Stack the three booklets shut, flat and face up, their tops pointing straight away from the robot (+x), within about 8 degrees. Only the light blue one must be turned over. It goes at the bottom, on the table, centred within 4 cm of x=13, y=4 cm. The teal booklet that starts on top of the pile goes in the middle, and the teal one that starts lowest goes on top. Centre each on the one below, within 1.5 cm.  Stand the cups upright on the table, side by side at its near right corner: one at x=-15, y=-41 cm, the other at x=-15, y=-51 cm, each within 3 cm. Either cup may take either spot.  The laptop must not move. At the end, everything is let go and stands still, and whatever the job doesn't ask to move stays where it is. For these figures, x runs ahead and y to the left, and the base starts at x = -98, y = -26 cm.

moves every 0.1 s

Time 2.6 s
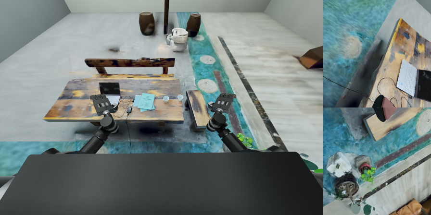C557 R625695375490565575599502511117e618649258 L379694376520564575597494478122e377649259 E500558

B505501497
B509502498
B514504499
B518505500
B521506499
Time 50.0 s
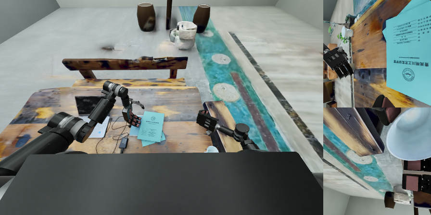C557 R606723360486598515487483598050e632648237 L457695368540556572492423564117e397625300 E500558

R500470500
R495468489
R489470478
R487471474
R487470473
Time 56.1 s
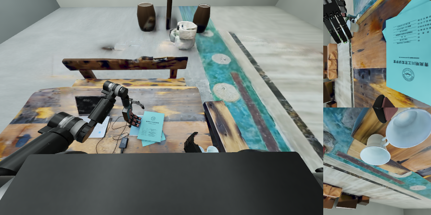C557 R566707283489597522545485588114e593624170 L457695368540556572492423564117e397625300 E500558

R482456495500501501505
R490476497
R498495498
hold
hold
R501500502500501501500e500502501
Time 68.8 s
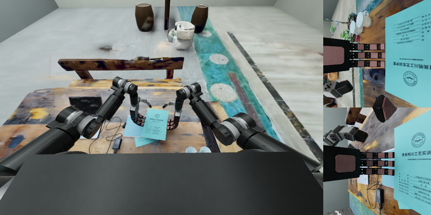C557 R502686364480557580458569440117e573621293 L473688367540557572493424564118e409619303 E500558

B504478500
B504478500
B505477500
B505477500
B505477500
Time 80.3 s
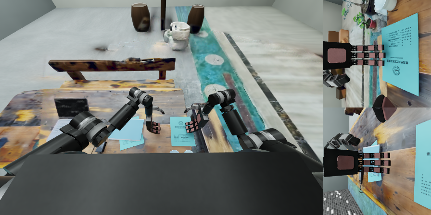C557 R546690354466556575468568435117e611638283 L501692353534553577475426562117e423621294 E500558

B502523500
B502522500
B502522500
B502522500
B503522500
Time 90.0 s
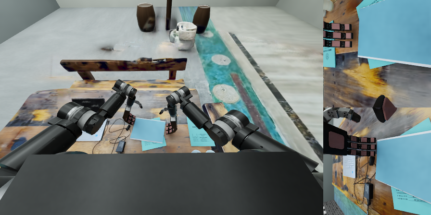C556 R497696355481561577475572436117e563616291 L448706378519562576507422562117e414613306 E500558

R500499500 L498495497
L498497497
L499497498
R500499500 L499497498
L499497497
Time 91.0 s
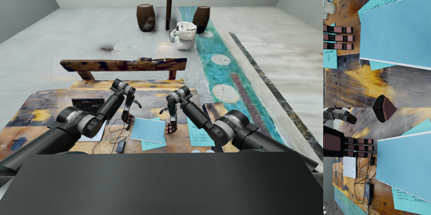C557 R497695355481561577475572436117e563616291 L447702376519562576508422562117e411617303 E500558

L499498498
L500498498
L500499499
L499499499
L499498499
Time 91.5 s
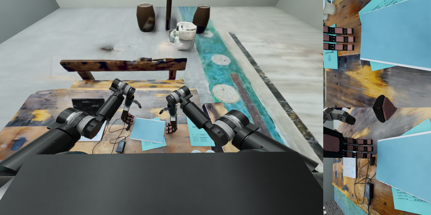C557 R497695355481561577475572436117e563616291 L447701375519562576508422562117e410618303 E500558

R500499500 L499498499
L499499499
L500499499
L500499498
hold
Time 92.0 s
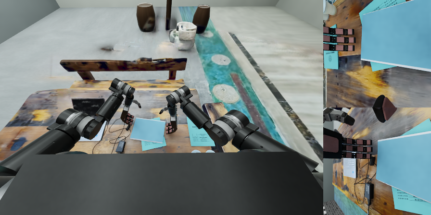C557 R497695355481561577475572436117e563616291 L446700374519562576508422562117e409620302 E500558

hold
hold
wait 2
L500500498e498504497
L499500490500501500500e494512491
L499501480500503500500e489521484
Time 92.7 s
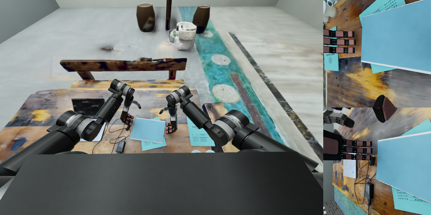C557 R497695355481561577475572436117e563616291 L446700372519562576508422562117e408621301 E500558

L499502473500504500500e487525479
L498501470500504500500e486525477
L498501472500504500500e488521479
L499501482e492513486
L499501493e497505494
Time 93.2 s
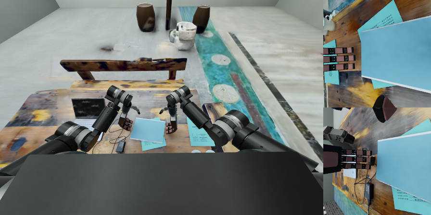C557 R497695355481561577475572436117e564616291 L445700359524562575512422561117e402632291 E500558

hold
hold
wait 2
R501501494500503502500 L500502501
R501502489501506503500 L500503501
R502504486501506503500 L500503501501500499500
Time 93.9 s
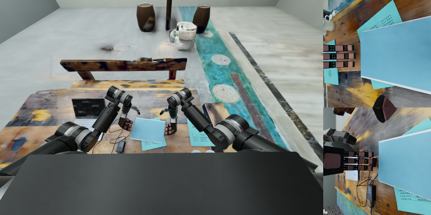C557 R497695352484560578469572438117e565621288 L445700359525561575512421561117e402632290 E500558

R501502491500503502500
R500507497 L499507500
R500512500 L500512500
R500513500 L500514499
R500508500 L500508499
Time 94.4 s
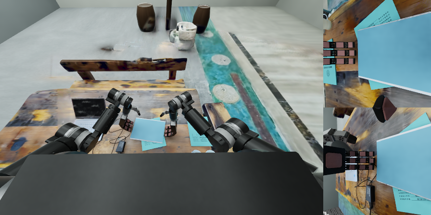C557 R497699351484560578467572439117e566623285 L445705359525561575512421560117e402633289 E500558

R500506500 L500506500
R500508500 L500509500
R500505499 L500505499
Re504500504
R494500501e498495506 L507500499
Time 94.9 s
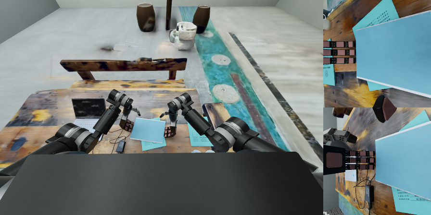C557 R497702350484560578467571439117e566623286 L446707359525561575512421560117e403633289 E500558

R490500503 L512500499
R488499502 L512500499
R489500502 L511500498
R490500501 L510500498
R494499501 L506500499
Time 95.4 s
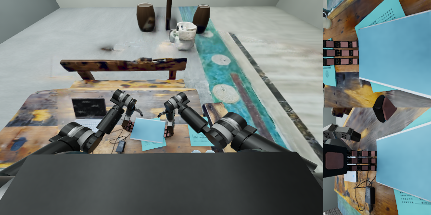C557 R492702351485560578467572439117e562618288 L450707358524561575512421560118e406632289 E500558

R498499500 L503500500
R499493500 L501494500
R499488500 L501488500
R506483498 L508483498
R513480495 L515480495
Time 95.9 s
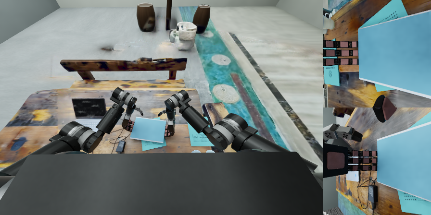C557 R494696350485560578467572438117e564620287 L453702357524561575512421560118e407632290 E500558

R508490498 L511489497
L504498499
L501500500
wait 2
R503500495500505501500 L505500501499505500500
R506500490500510502500 L509501502499510500500
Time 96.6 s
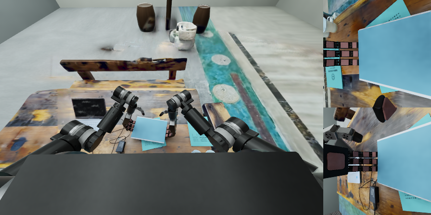C557 R497694349489560579463572441117e566624285 L455700357529562573515422560118e409630291 E500558

R506501488500509502500 L510501503500510500500
R506501488500509502500 L510501503500509499500
R506502488501510502500 L511501503500510499500
R505503488501509502500 L510502503500509500500
R505502487500509502500e508512488 L511502503499509500500
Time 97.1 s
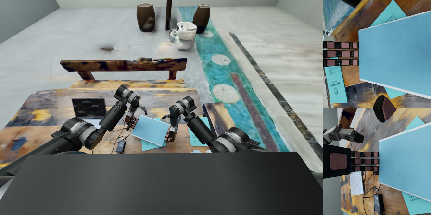C557 R500695342502559581450571450117e569632275 L460701359542562566526422556118e410628293 E500558

R505502487500509502500e506511487 L511501502499510499500
R505501489501509502500 L511501502500509499500
R503502487501509502500 L510502502500509500500
R503502486501509501500 L511502502500510500500
R503502487500509501500 L511501502500509499500
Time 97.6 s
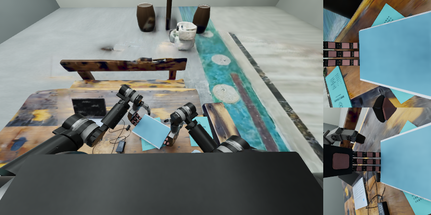C557 R503696336515558580440570461117e570637266 L466702360554562557536422551118e413625295 E500558

R502502487501509502500 L511501501500509499500
R502502486501510502500e489505468 L511502501500510500500
R502502487501509502500e486502467 L511502501500509500500
R500502486501509502500 L511501500500509499500
R500502486501510502500 L512501500499510499500e503493507
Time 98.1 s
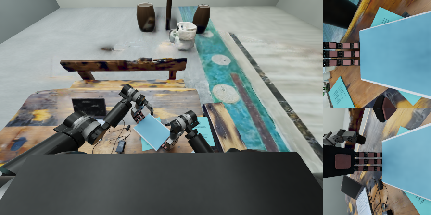C557 R504696330527557578433569473117e566639253 L471703361563561547543421544118e415623297 E500558

R500501487501509502500e480494465 L511502500499509500500e504491508
R499505492500504501500 L506505501500505500500
R498509497 L502509500
R500506500 L501506499
Re496498496
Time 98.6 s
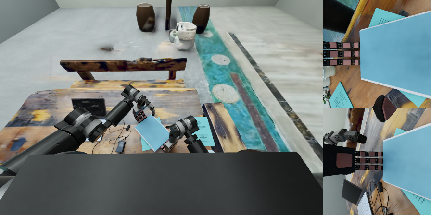C557 R504699327532557576430568478117e562638244 L473706361567562542547422541118e417620299 E500558

R504500496e496499490 L497500504
R507500491 L493500508
R509501490 L491500510
R508501491 L492500509
R505488494 L495487506
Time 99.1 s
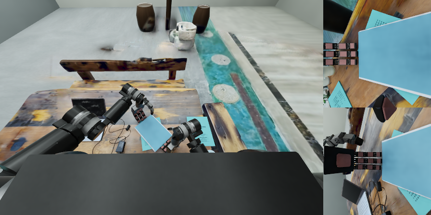C557 R508698323532557576430568479117e562639238 L470705364567562541547422541117e416618301 E500558

R503476496e491495492 L497474504
R503472497502500502500e492495488 L499472503
R503471496503501503500 L500472502
R504472496503501503500 L500472501
R504471496503500503500 L500471501
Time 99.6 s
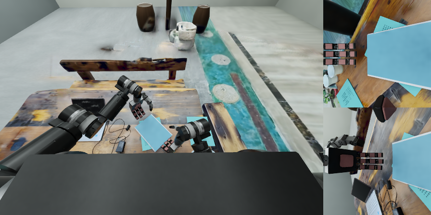C557 R510684321530555578428566481117e560638233 L469691365567562541547422541117e412618303 E500558

R502484498 L500485501
R500497500 L500497501
hold
hold
L501501499500498499500e500502498
L503504494500495498500e499507494
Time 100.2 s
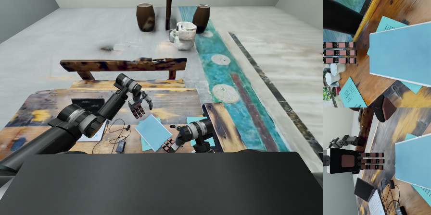C557 R510680320530554579427566482117e561638232 L469687365567561542545421542117e411617304 E500558

L505507487499490497500e497513490
L506509481498485495500e496519484
L505510478498482494500e494523479
L502511475498479493500e493526474
L498511473498476494500e492527470
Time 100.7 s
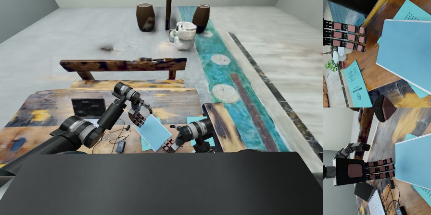C557 R510680320530554579427566482117e561638232 L472691354554556563519419556117e409629292 E500558

L493510472498473495500e493527467
L487509472498472495500e492526465
L482509471497473496500e492524465
L478509471497474498500e493521465
L476506474498475499500e494517467
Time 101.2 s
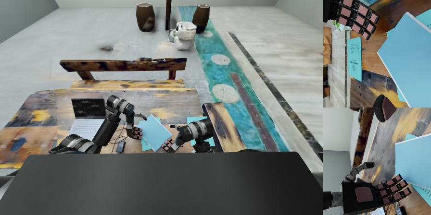C557 R510680320530554579427566482117e561638232 L463695340519556580483421559117e405641275 E500558

L475505475498477500500e494515469
L478504479498481500500e495511475
L482503484499486500500e496508481
L489502490499492501500e498505489
L496501496500497500500e500502496
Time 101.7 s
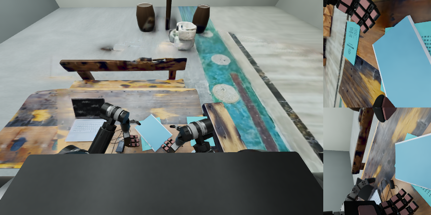C557 R510680320530554579427566482117e561638232 L454697331498558581468422554117e402645265 E500558

hold
hold
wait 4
R499501502500498500500e501501502
R496503508501492499500e503503511
R493505515501485497500e506504523
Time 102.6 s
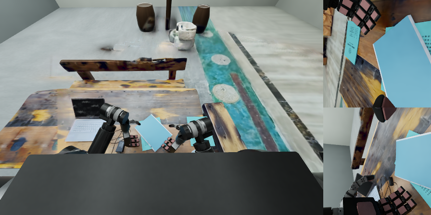C557 R508681322522553582430567475117e562638236 L454697331497558582467422554117e402646264 E500558

R492505521501479496500e508504534
R494504524501477495500e510502539
R497503526501476495500e511500542
R499501524501478496500e511498540
R502499521500481496500e509496535
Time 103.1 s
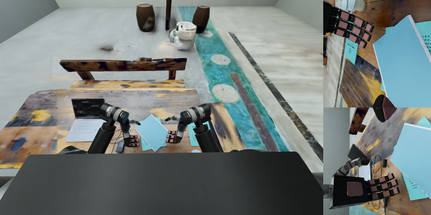C557 R506682334489552585453572449117e567638255 L454697331497558582467422554117e402646264 E500558

R503498517500485497500e507495528
R502498511500492499500e505497518
R501500504e502499506
hold
hold
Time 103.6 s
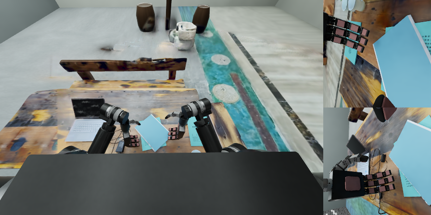C557 R506682337480553583460573444117e569637263 L454697331497558582467422554117e402646264 E500558

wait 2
R499501502500499499500e500499503
R495505506500495499500e500496511
R490509512500490498500e500493520
R489512516499487497500e500488528
R489514519499485497500e500484532
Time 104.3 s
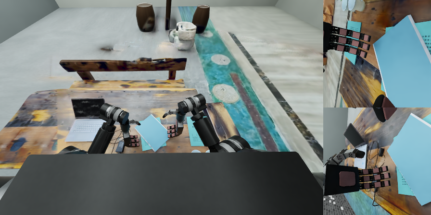C557 R502687343468554578473573438117e569633272 L454697331497558582467422554117e402646264 E500558

R492514520499484497500e500481535
R495513521498484496500e500478536
R500512520498486496500e500476534
R503509519499488497500e501477530
R506506516499491497500e501480524
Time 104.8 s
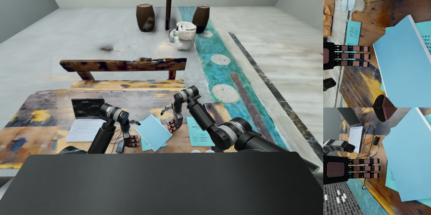C557 R501693352452559565496572431117e569622289 L454697331497558582467422554117e402646264 E500558

R506504512499493498500e500483518
R504502507499496499500e500490511
R501500503e500496504
R500500501
hold
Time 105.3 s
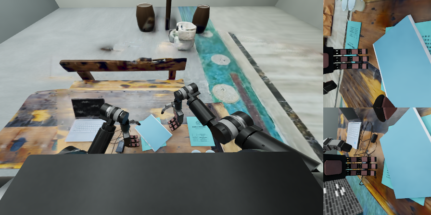C557 R502694355450560562500571430117e569617294 L454697331497558582467422554117e402646264 E500558

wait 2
R500507500 L500506500
R499513500 L499511501
R499514499500500499500 L499513500
R499513499 L500513499
R499513500501499499500 L500513499499500501500
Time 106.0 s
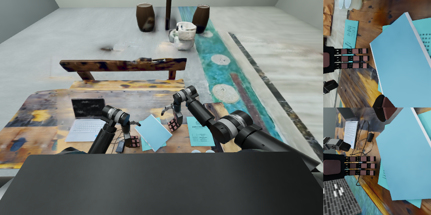C556 R502700355450561562501572430117e568616294 L453703331497558581467422554117e402646263 E500558

R499512500 L499512500
R500506500 L500506501
hold
R501500498500502500500 L505500503500501500500
R501500495500503500500 L509500507500503500500
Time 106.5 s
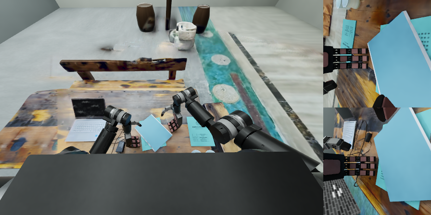C556 R502702354451561563500572431117e568617293 L455705332498558581468423555117e403646264 E500558

R502501494500503500500 L510500509500504500500
R502501495500503499500 L510500510500503500500
R502501495500503499500 L511500510500503500500
R502501496500503500500 L509500507
R502501496500503500500 L509500507500503500500
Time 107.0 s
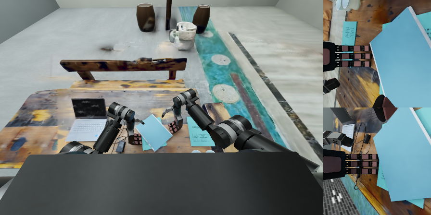C556 R503703352456561566497572431117e569621289 L460705337502559581472423557117e406643269 E500558

R501501496500503500500 L511499508500504500500
R501501496500503500500 L510499508500503500500
R501500496 L510500508500503500500
R501500497500502500500 L510500507
R501501497500503500500 L509499506500502499500
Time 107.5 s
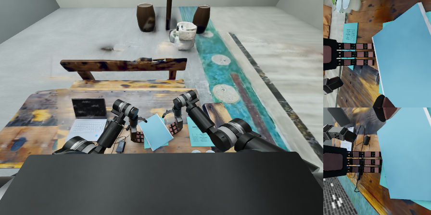C556 R504703350459561568494572431117e569624287 L465705341507559581475423558117e410640274 E500558

R501501497 L507500505
R501500498500502500500 L506500504500502500500
R500500499 L506500504
R500501498500501500500e505502503 L506500504500502500500
R500501498500502500500e506502503 L506500504e498497508
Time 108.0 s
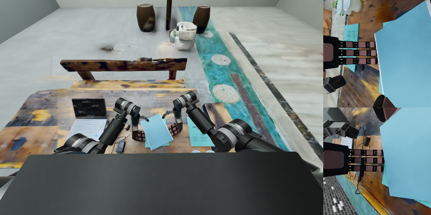C556 R503703349461561569491572431117e570625286 L468705343509559580477423559117e411638276 E500558

L505500504e498497508
R500500500 L504499503501502500500
R501500499500501499500 L504500502
L504500502
R500500499500501500500 L504500502
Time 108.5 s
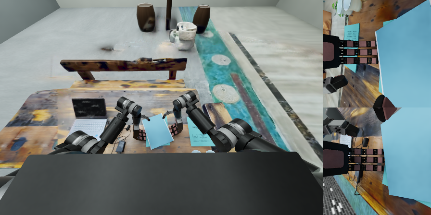C556 R504703349463561570491572431117e571625286 L470705344511558581477422559117e412637279 E500558

L504500502500501500500
L503500502
R500500499500502500500 L502500502
L503500502500501500500e497498507
Re505501503 L503500501e497498507
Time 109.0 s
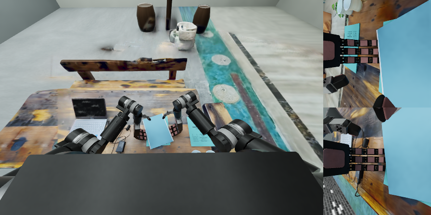C556 R504703348464561570489572432117e571626286 L472705345512558580478422559118e412636281 E500558

R500500499e505501504 L502500501
R502500500 L502500501500501500500
L502500502
R500501499500501500500 L503500502
L503500501500501500500
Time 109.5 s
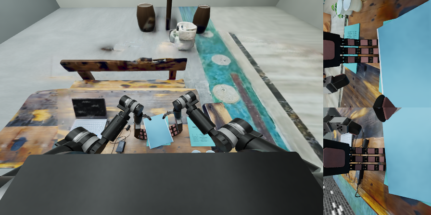C556 R504703348464561571489572432117e572626286 L472705346512558580479422560117e412635282 E500558

R501500499 L502500501
R501500499500501500500 L502500502
L503500501
L502500500
Le496499504
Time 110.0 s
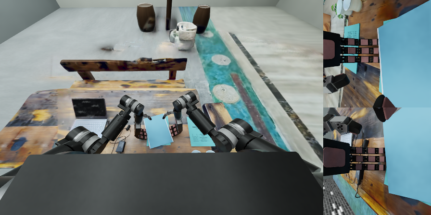C556 R504703348465561571488572432117e572626286 L473705346513558580480422560118e413634283 E500558

Le496499504
hold
hold
hold
R506500499500501499500 L506499503500502498500
R512500498500503499500 L511498506500503497500
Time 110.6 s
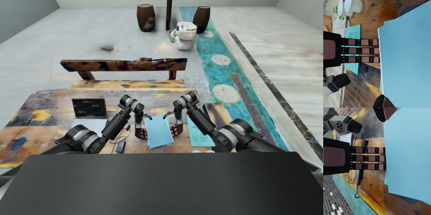C556 R506703348466561571488572432117e573627285 L475705347515558580479423560117e412634284 E500558

R514500498500503499500 L512498507500503498500
R514501498500502499500 L513499507500503498500
R513501499500503500500 L513499507501503497500
R511500499 L509499505501502498500
R511500498500502499500 L509499505500502498500
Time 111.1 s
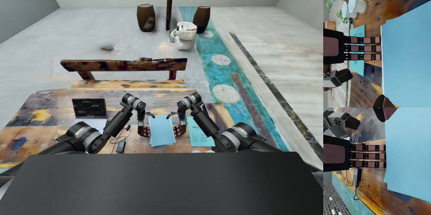C556 R513703347470562573485573433117e578631283 L481704351522557579479423561117e415631287 E500558

R512501498 L512499506500503498500
R513501498500502500500e516506501 L512499507500502498500
R514501499500503500500e516506502 L512498507500502497500
R515501499500502499500 L513498507500503497500
R511501498 L510499505
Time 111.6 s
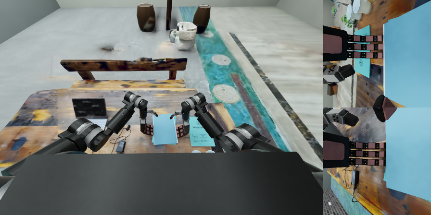C556 R519703347474562574483573434117e583634283 L487704354528556578479424562117e418627290 E500558

R510501500 L509499504500501499500
R512500501500501499500 L512499504500501498500e503493508
R513500501 L512499503500501497500e502493507
R511501501 L510499503
R510501500500501500500 L509499503500500499500
